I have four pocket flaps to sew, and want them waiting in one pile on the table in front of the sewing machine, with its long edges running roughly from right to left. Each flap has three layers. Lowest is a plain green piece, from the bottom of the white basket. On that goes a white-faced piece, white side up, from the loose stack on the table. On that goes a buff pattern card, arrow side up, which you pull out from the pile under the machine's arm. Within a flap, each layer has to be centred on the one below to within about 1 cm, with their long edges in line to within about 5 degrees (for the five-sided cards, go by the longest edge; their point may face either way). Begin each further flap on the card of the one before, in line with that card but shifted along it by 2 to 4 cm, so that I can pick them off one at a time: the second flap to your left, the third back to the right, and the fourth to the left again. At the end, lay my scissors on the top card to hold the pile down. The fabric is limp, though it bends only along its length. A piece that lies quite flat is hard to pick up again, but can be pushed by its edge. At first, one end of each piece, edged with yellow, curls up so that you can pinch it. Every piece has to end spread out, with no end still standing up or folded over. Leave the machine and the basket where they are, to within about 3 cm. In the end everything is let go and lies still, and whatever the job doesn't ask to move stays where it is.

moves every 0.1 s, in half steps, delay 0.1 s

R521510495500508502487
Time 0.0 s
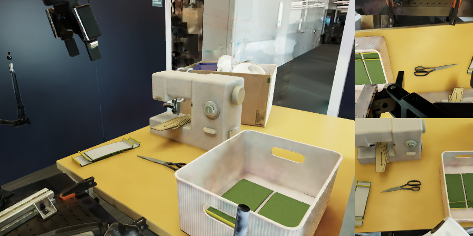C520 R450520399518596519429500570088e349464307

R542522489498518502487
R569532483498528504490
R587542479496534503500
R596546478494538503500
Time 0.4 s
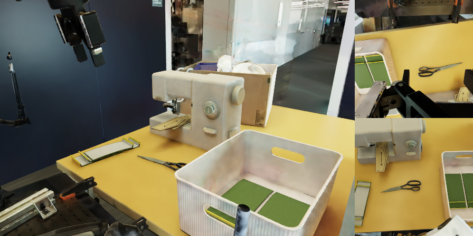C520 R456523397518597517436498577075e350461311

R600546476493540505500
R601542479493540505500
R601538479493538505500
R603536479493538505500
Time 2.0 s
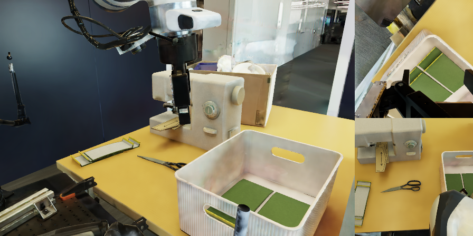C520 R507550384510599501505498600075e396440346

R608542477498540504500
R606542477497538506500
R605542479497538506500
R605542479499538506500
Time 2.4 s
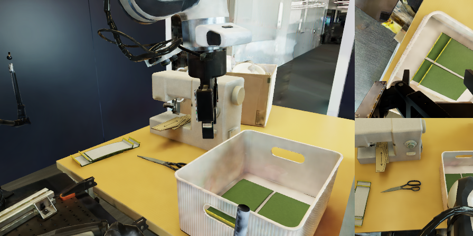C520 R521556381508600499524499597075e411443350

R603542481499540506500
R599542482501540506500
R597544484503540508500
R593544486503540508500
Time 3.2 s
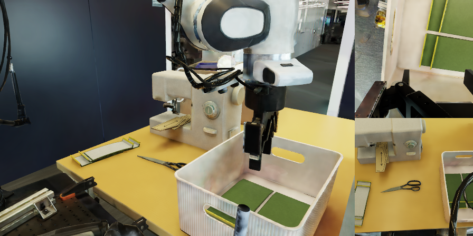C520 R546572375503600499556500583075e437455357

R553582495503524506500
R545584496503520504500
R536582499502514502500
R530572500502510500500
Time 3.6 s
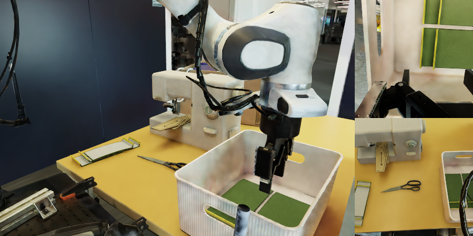C520 R551585373499600499563501578075e447462359

R522560501502508498500
R518538502502506498500
R514528502502506498500
R514522502502506498500
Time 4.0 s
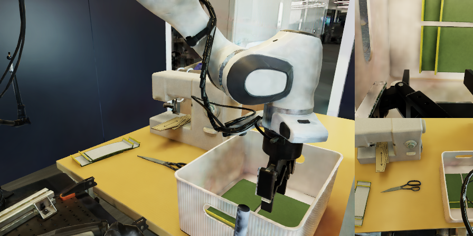C520 R552594373499600499563501577075e451467360

R512520502502506496500
R512520502
R510520501
R508518501
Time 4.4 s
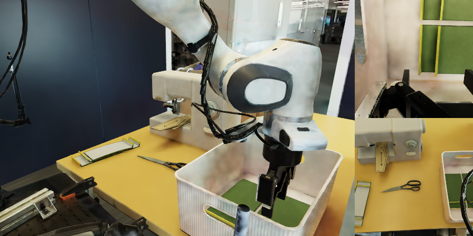C520 R553597373499600499564501577075e453469360

R508518503
R508516503
R508510503
R508504503
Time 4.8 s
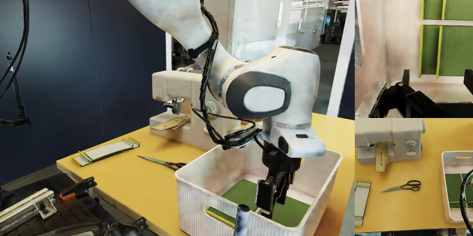C520 R553600373499600499564501577075e454470360

R508500503
R508496503
R508496503
R504498502
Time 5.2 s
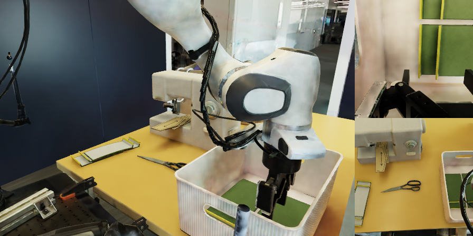C520 R554600373500600500565500576075e454471360

hold
hold
hold
R499518508500498500460
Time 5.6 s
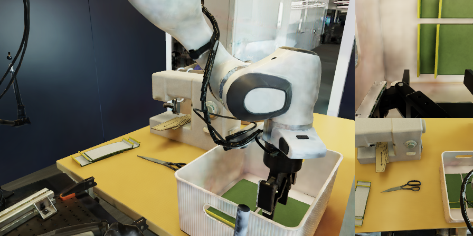C520 R554600374500600500566500576075e454471361

R496534514500498500460
R496550520500498502460
R496558520500500502469
R498552518498500500479
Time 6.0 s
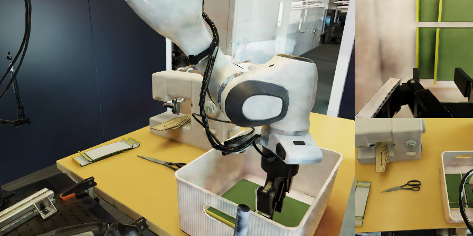C520 R553605376500600501565500576042e456473361

R500544514498500500488
R500534512
R503526510
R503518508
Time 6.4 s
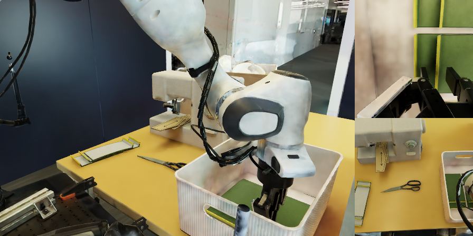C520 R553612377499600500565500576030e458477362

R503516506
R501516504
R501518504
R499518504
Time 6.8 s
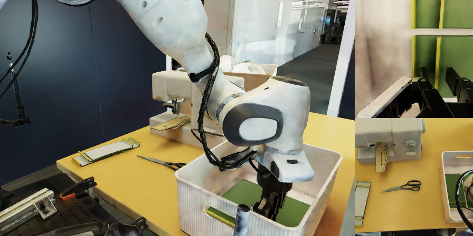C520 R553615378500600500565500576030e459479363

R499514504
R499508504
R501502504
R501498504
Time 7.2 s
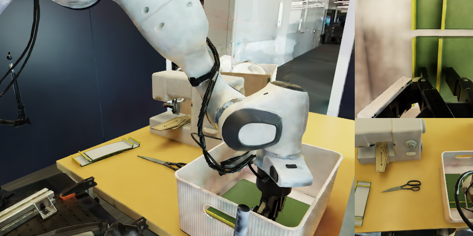C520 R553617378500600500565500576030e460480363

R501498504
hold
hold
hold
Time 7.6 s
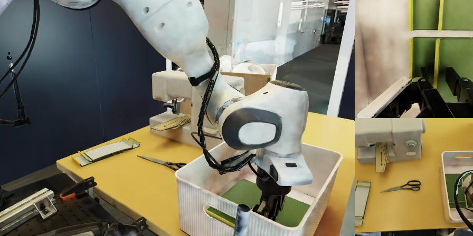C520 R553616379500600500565500576030e460480363

R499500494
R499500494
R499500496
hold
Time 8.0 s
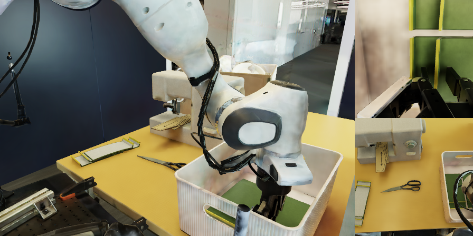C520 R553616378500600500565500576030e460480364

hold
hold
R498500500500498500470
R498500500500498500470
R498500500500500500473
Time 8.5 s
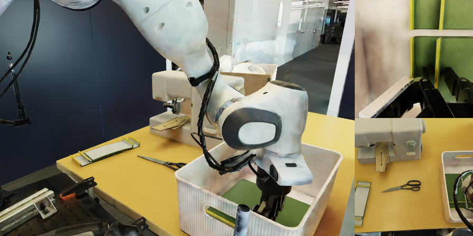C520 R553616378500600500565500576017e460480364

R498500500500500500483
R498500500500500500493
hold
hold
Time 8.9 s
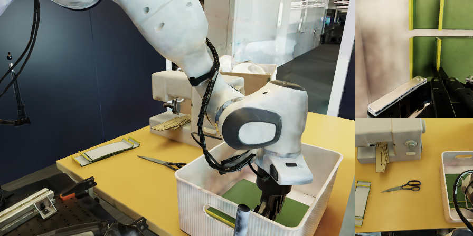C520 R553616378500600500565500576003e460480364

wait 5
R503478504
R507456511
R516420520
R523386529
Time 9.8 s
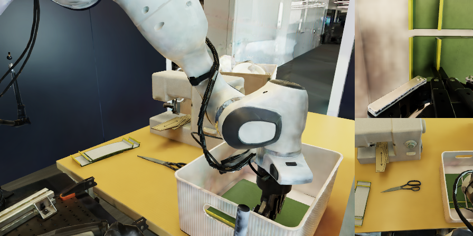C520 R554614379500600500565500576003e459478364

R526362536
R528352536
R529348538
R531346538
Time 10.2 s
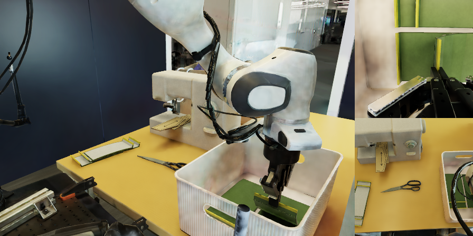C520 R558595385501600501565499576003e455473365

R535346539
R539346541
R538344537496496501496
R534342535496492501496
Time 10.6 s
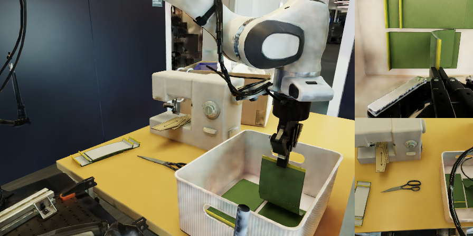C520 R563573393500600502564498576003e452469365

R519340523494484501496
R508336515494476499496
R495336509494466499496
R485334506494460499496
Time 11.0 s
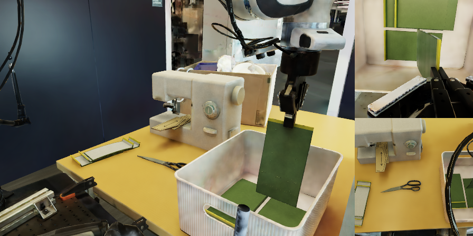C520 R565550398500600502558499582003e449467365

R466354510496458499496
R454374516496458499496
R436416526496462499496
R423448533494464499496
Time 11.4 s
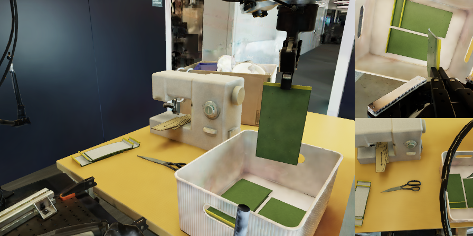C520 R560531402500600503542498591003e445462365

R415472534494468499496
R407486535494468499496
R405490532494470499496
R407492531497470496496
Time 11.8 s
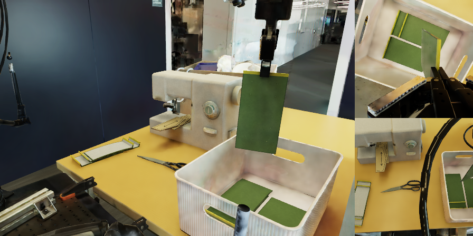C520 R548529410498600502529499596003e438457365

R407492531497470496496
R408492529497470494496
R410490529497470494496
R412490529497470494496
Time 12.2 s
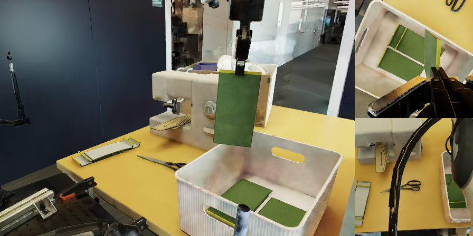C520 R535530418497600501517499599003e430452364

R411490531497470494496
R415490532497470492496
R417494532497470492496
R417498532497470492496
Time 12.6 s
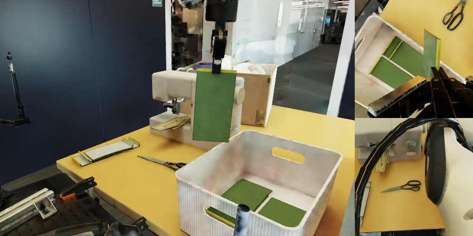C520 R522530426496600501505499600003e422448363

R420500530499470492496
R422504530499470492496
R422508530499470492496
R424510531499470492496
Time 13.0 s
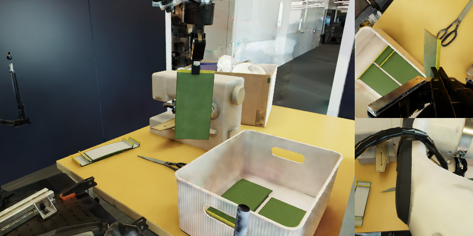C520 R509532433496600501492499600003e416446362

R425516533499470492496
R427518533499470492496
R429520531499470492496
R431522532499470490496
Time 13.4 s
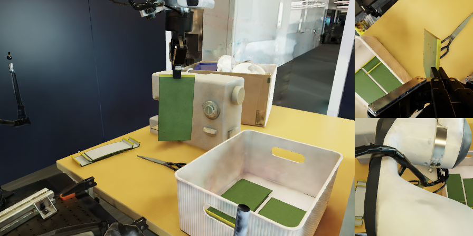C520 R496537440496600500480499598003e411444362

R431524532499470490496
R433524532501470490496
R433524534501470492496
R435524534501470492496
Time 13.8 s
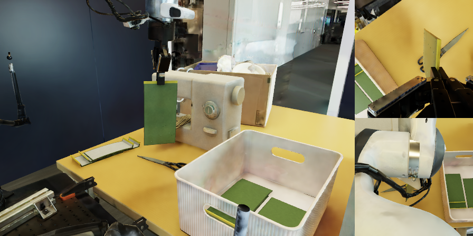C520 R484543447496600500468499595003e408444362

R437522534501470492496
R437522536501470492496
R437522538501470492496
R437522538501470492496
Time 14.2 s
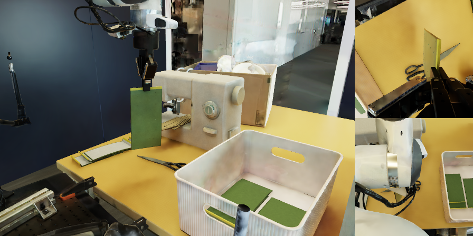C520 R473549453496600500457499590003e407443363

R436524540501470492496
R438526543501470492496
R442526545501470492496
R444530547503468492496
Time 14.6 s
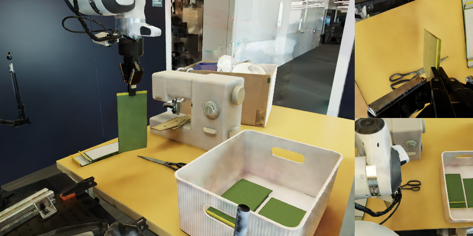C520 R460554459496600499446499584003e405444365

R443532549503468492496
R445534550503470492496
R448538548501470492496
R456538545501474494496
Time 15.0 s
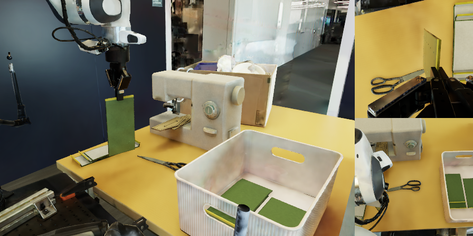C520 R449561466497600499436499577003e405444368

R464534542503476494496
R475528537503480494496
R488518531503482494496
R497518524503486494496
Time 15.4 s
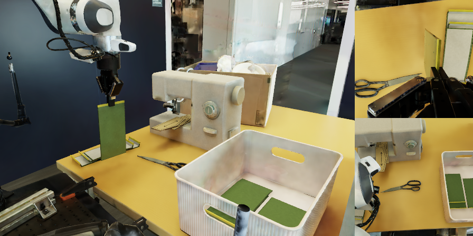C520 R442566470497600499430499572003e406446371

R506516519503488494496
R508516517503490494496
R508516515503492494496
R508514515503492494496
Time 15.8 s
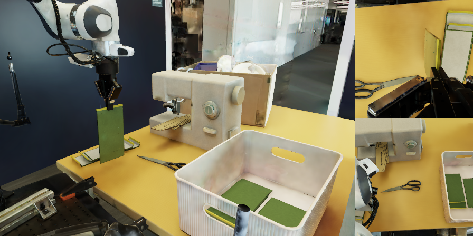C520 R441570471497600499429499570003e407446373

R506512515503492494496
R506512515503492494496
R508508515503492494496
R508502515503494494496
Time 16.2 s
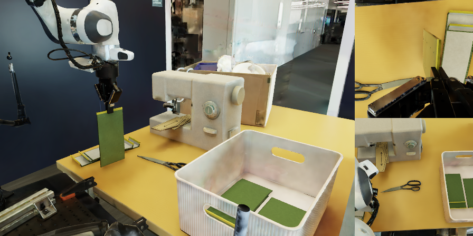C520 R441573471497600499428499569003e408447374

R510496513503494494496
R510494513503494494496
R510492513503494494496
R510492513503494494496
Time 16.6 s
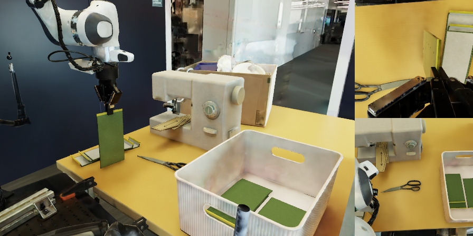C520 R441573471498600499428499569003e408447375

R506492513502496496496
R505494511
R505494507
R505496505
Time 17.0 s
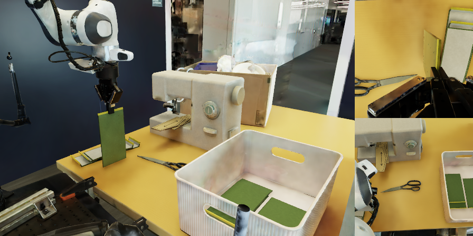C520 R442573472500600500426500568003e408447375

R504498501
hold
hold
hold
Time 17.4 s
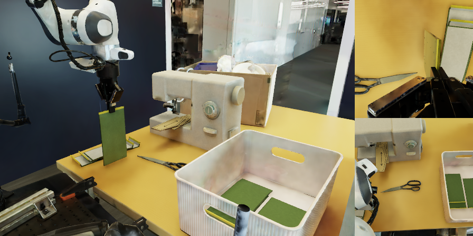C520 R442572473500600500426500568003e408447375

hold
hold
R498510500
R500520500
R502524498
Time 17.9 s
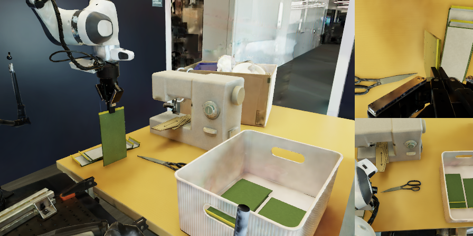C520 R442573472499600500426500568003e409448375

R504524499
R511522493
R518524488
R525522479
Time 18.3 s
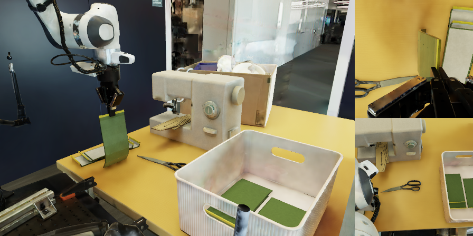C520 R443576472499600499426500568003e410448376

R532522470
R541528459
R551532450
R553546444
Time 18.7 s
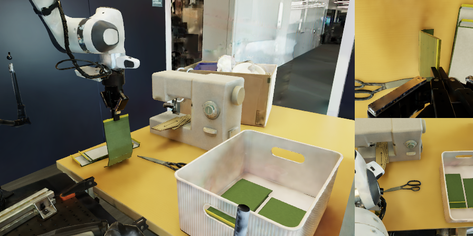C520 R448580468499600499427500568003e412449376

R554558442
R549562446
R547566447
R547570449
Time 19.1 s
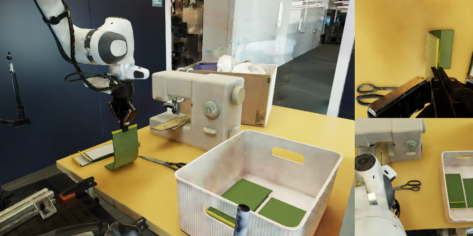C520 R457588460499600499427500568003e416450377

R544568453
R542568455
R537564460
R533556464
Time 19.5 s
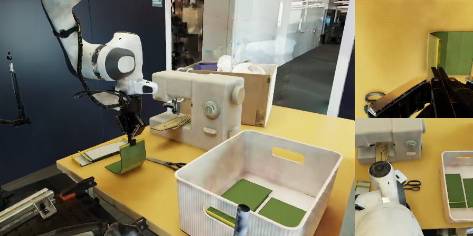C520 R463598454499600499427500568003e421453379

R526548469
R519536476
R517528480
R514522482
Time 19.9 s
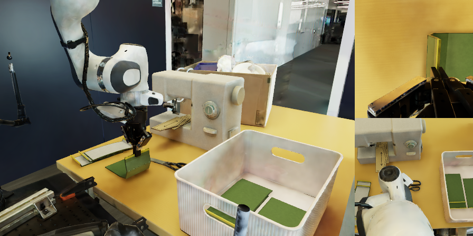C520 R466604451498600499427499568003e425456381

R514520482
R514518482
R514518484
R512518483
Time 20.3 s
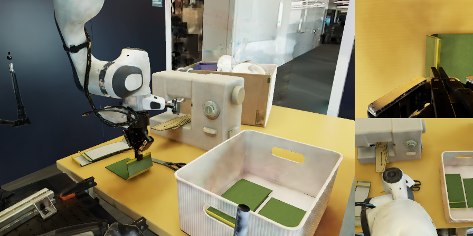C520 R468607449499600499427499568003e427457381

R512518483
R510514485
R508508487
R505504491
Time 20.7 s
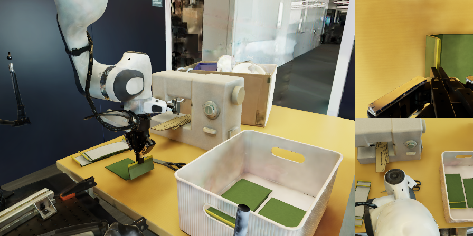C520 R469609448499600499427499568003e428458382

R505502491
R505502493
R505502493
R503502492
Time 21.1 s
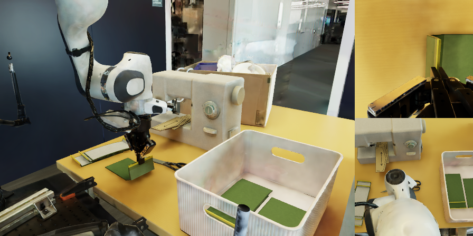C520 R470609448499600500427499568003e428458382

R501502494
R499500496
R496500498
R496498499
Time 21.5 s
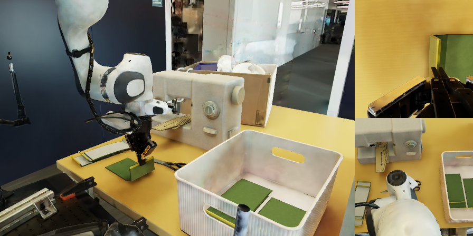C520 R470610447499600500426500568003e428458382

R496498499
hold
hold
hold
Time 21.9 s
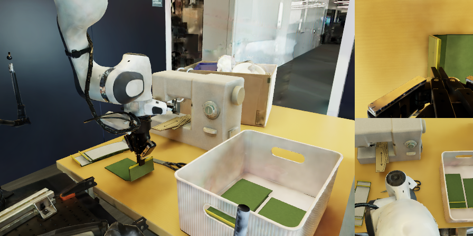C520 R470610447499600500426500567003e428458382

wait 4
R502494498500500500540
R505490495500500500540
R516468484500500500540
R528448473500500500540
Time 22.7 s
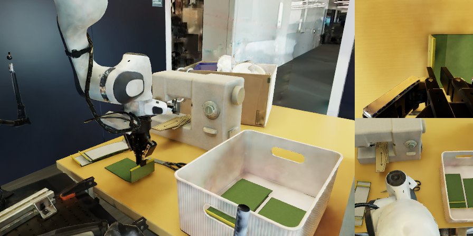C520 R470609447500600500426500568024e428458381

R514446498500484500532
R493452527498468502523
R471464557498456504513
R460476578498450504500
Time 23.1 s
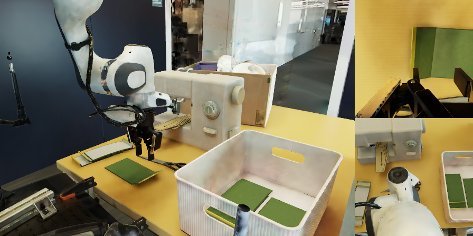C520 R472602449502600501419501558057e426455379

R463484586498448504500
R469490589496446503500
R473498589496446503500
R476506594496446503500
